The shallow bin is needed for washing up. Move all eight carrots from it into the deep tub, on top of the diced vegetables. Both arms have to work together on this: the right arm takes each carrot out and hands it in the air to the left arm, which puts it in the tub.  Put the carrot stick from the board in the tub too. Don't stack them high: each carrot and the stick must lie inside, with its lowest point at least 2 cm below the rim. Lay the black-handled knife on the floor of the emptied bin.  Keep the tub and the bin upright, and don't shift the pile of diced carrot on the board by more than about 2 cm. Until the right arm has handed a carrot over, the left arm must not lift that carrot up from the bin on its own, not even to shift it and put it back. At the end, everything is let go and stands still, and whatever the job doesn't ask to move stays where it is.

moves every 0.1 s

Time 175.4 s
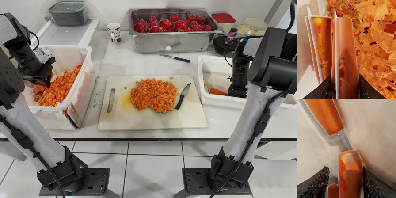C553 R604636350527591468441490420048 L394613354487599505599513496031

R498500497
R498500497
R498500497
R498500497
R498500497
R498500497
R499500497
R499500497499500501460 L501499501501501500514
R498500497499500501460 L501499501501501500512
R500499502501500500468 L501500501500500500510
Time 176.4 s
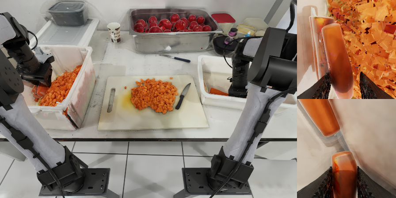C553 R604636349527590466441487420033 L394612354487599507599513497041

R500499502501500500468 L500502500
R500499502501500500468 L500502500
L500502500
R501485502 L501488500500500501500
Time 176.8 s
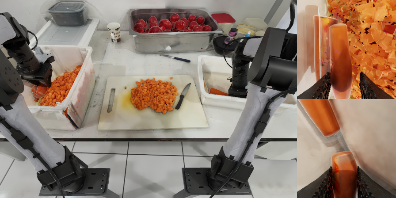C553 R604636349527590466441487420033 L394612354487599507599513497041

R501471502502501499490 L502474500501500502500
R502448504504500498490 L505451500503500502500
R502427506506500497490 L506431500504500503500
R494420508510495497490 L516429496505500501500
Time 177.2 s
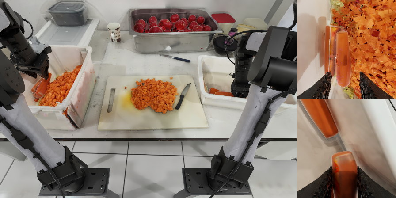C553 R603630348525590464442485420033 L395603357487599510599514496041

R484419509514490498490 L527437490504501498500
R471437508516485500490 L539459485502502493500
R462455512518480501490 L544475486501503490500
R458470514519478502490 L545484488501503488500
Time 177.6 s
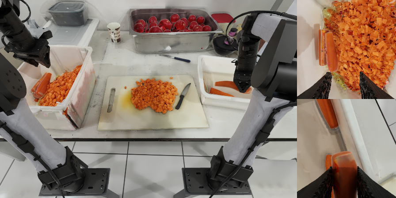C553 R596611349528593476452493413033 L405588356492598517599510493041

R459478518521477503490 L545487491502502487500
R462478526524477503490 L545488491502502487500
R462477530526477503490 L546489491502502487500
R461475532528477503490 L546490491503502487500
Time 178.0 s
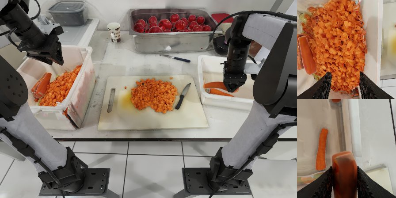C553 R582609348526596491473498404033 L419585356506598520599497488041

R460475533528477503490 L546490492503503487500
R460473533528477504490 L546491493502502487500
R459472535529477504490 L545492495501502487500
R458471535529477505490 L545495495500502486500
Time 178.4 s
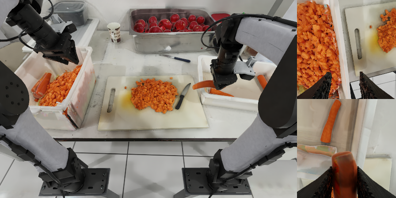C553 R568607350519597512499512401033 L436583355521595521597482482041

R457470534530477505490 L545496495499502486500
R456468535530477506490 L545496495499502486500
R455467535530477507490 L545496497499502487500
R453465536531477507490 L545497497498502487500
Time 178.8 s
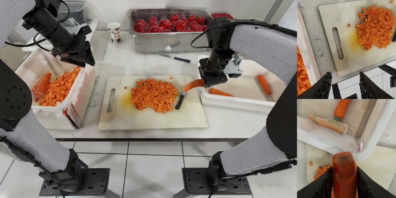C553 R555605352509596528520525405033 L451584353535592516592468479041

R452464536531476508490 L544498499498502486500
R451462536531476508490 L544499501498502486526
R450459537532476509490 L544500502498502486526
R449457536533476509490 L544500504498502486514
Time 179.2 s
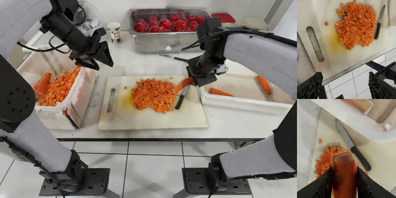C553 R544604354498592539537537414033 L463584351546588510587457477066

R447455535533476510490 L545502505497502486500
R447453535533475511490 L545503506497502486500
R446450535534475511490 L545505506496502485500
R445449534534475512490 L546508507495503485500
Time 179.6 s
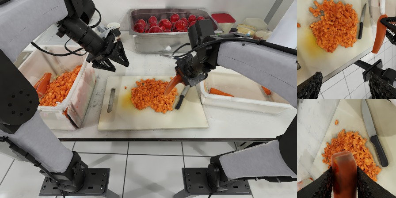C553 R532603357483586547552549430033 L477584349558581505579445474067

R443447532534474512490 L546509508495503485500
R456447530530481511490 L532508510496501489500
R470450527526488510490 L518506510498499493500
R470452526526488510490 L518505510498500493500
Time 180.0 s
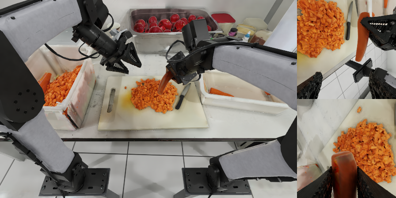C553 R521600360468579553561559447033 L489585349567574499571435475067

R465453525526486510490 L524507508498501493500
R460453525527484511490 L528509507497502492500
R466454523525487510490 L522509507497501494500
R475458522522491509490 L518508508498501494500
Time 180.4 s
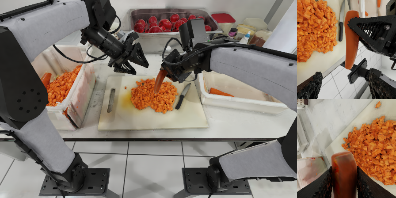C553 R515598361460574555563565458033 L495586349571570496567430475067

R481461521519494508490 L515507509498500494500
R484463520518496508490 L516508508498501495500
R485463520517496508490 L516508507498501495500
R485463520517497508490 L515508507498501496500
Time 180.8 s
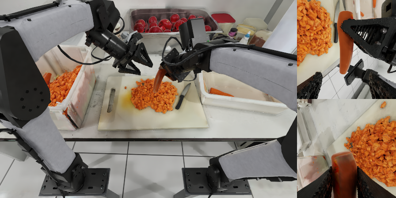C553 R514597362458572556564567462033 L499586349575566495563427476067

R486465519516497507490 L513508507498501496500
R489468518515498506490 L513508508499501496500
R492471516513499505490 L512508507499500496500
R494474514511500504490 L510508507
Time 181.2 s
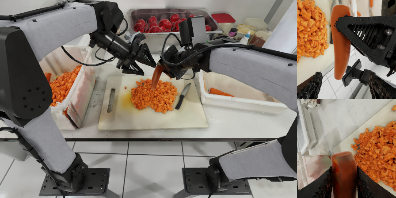C553 R512594363454567558562571467033 L502586349576564493561425476067

R496478511509500503490 L507507507
R497481508508500503490 L505505508
R499486506505500502490 L504506507
R500491502503500501490 L503506507
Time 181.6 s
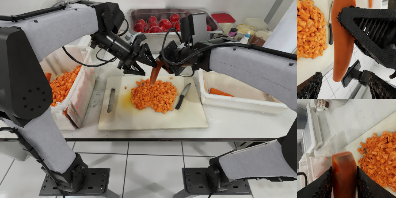C553 R511590366453562563561575472033 L503586349577563493560424476067

R501494500 L503506506
R501497500 L503506505
L502505504
L501503502
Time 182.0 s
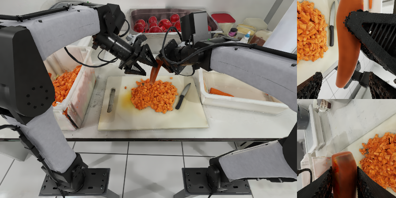C553 R511589366452561563560575473033 L503588351578563493560424476067

hold
hold
hold
L509508495
L519516491
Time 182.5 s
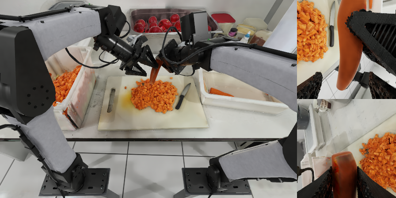C553 R511589366452561563560575473033 L505590350578563492560423477067

L517513493
L509501500
L501491508505498500500
L497492508505498500500
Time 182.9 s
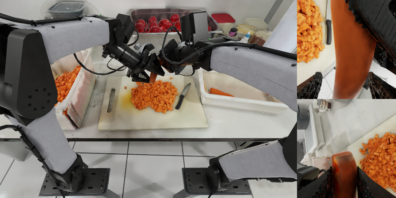C553 R511589366452561563560575473033 L509594347578562489559422478067

L496492506504498501460
L496492505504498501460
L496493505503498501460
L496493505503498501469
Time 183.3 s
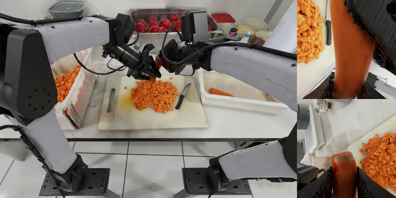C553 R511589366452561563560575473033 L509594347578562489559422477030

L496493504503498501470
L496493504503498501471
R501503499 L497495504502499501471
R502504498499501499524 L498496503
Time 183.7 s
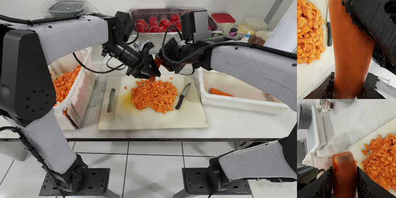C553 R510587367451559564560576475034 L509593348577563491560424475029

R502506498498501499524 L498497502
R503507497497501499520 L499499501499499499472
R502507497 L502501496499501499476
R502507497 L506501493499503499476
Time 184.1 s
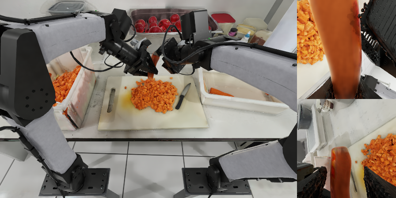C553 R510587367451560564560576475055 L507592350577564495562424478025

R501506497 L506501493500503499476
R509496495 L495500494500502501490
R517487492 L486499495500501504490
R527484491501495497500 L472497495501499509490
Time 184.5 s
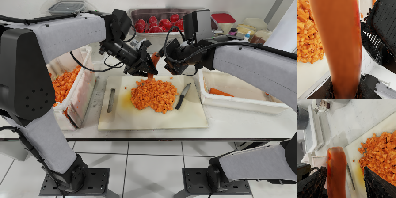C553 R514587365453562563560575472055 L506592349576565494563425478025

R532483493503489494500 L461495496502498512490
R529494495504482491500 L452491499504496515490
R524506495503476488500 L449491498504496516490
R520514494503472487500 L449494495503497517490
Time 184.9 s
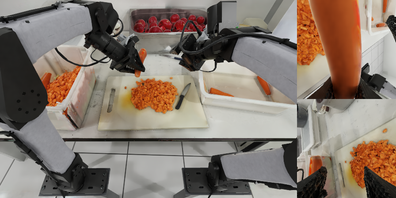C553 R525584365453563562567571479055 L495590351569572500571432479025

R519518496503470486500 L450497493502498518490
R519522497502470486491 L449498493501498518490
R519523496502469486491 L449498493501498518490
R519521496502469487495 L448497493501498518490
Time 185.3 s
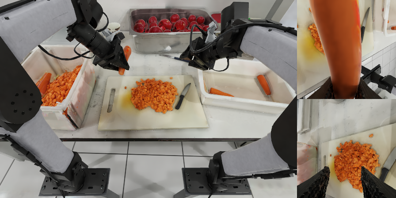C553 R536589365450570551581559499047 L479588352556583507582446482025

R520521495502469487500 L448496492501498519490
R520521495502469488500 L449495492500498519490
R521522493502470488500 L449496492500497519490
R521523493501470489500 L448496492500497519490
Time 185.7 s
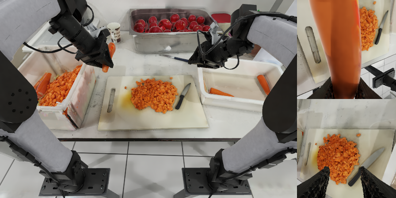C553 R545593366450576541586545522047 L465586352542590512590460486025

R522523493501470489500 L447497491500497519490
R522523493501470489500 L447496491500498518490
R523523492500471489500 L447496492499498518490
R524524492500472489500 L448497492499498517490
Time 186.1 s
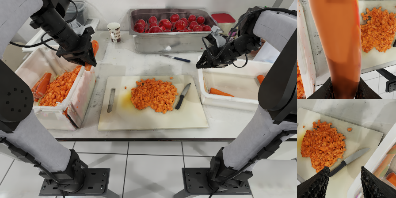C553 R553597367450580533584534542047 L451584353529594516596472490025

R526525492499473488500 L448498492498499516490
R527527491498473487500 L449501492497499514490
R528527491498473487500 L449502492497500513490
R529527491498473487500 L449505493496501512490
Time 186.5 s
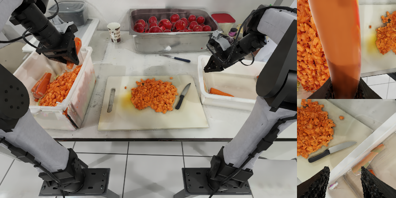C553 R564602368457586525574518565047 L435582353516597520599485494025

R530528491497473487500 L450507493495501512490
R529528490497474487500 L450508495494501511490
R529529490496474487500 L450511496493501511490
R529530490496474488500 L451519497491501509490
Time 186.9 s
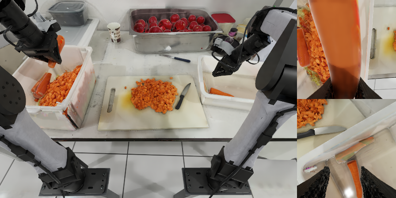C553 R574607368466592520559505581047 L420581352507597522600494497025

R530532491496474488500 L452524496490501508490
R525537490495477490500 L459530497489502506490
R519538490495481492500 L466532498490502505490
R514537492495484494500 L473531500491503504490
